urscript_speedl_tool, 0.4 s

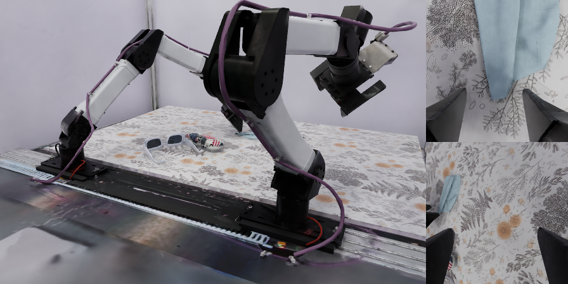R 304 169 807, 42 50 76, 48 59 -65, 87. L 96 346 1171, 65 75 9, 14 -1 -99, 56. Camera 383, 0 33 94, 100 0 0

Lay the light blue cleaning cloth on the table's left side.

speedl(in_tool([0.000, 0.000, 0.000, 0.00, 0.00, 0.00]), a=5) # right
rq_move(0) # right
speedl(in_tool([-0.008, 0.000, 0.011, 0.00, 0.00, 0.00]), a=5) # left
rq_move(91) # left
